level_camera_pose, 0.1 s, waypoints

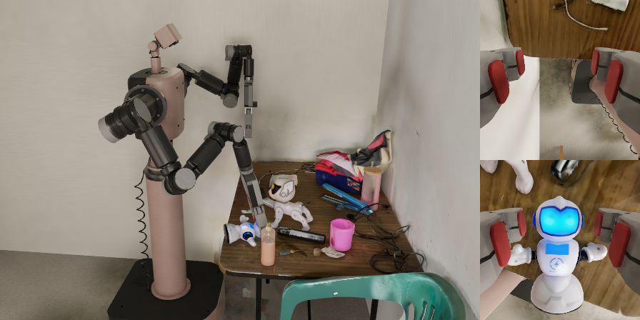R 84 827 1512, 23 96 19, 19 15 -97, 106. L 45 657 2205, 0 100 -2, -7 -2 -100, 105. Camera 875, 0 34 94, 100 0 0
R521707628523596519519515403106 L511664801500600498493498400105

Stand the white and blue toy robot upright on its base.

R521708628523596519520515403106 L511664802500600499493499400106
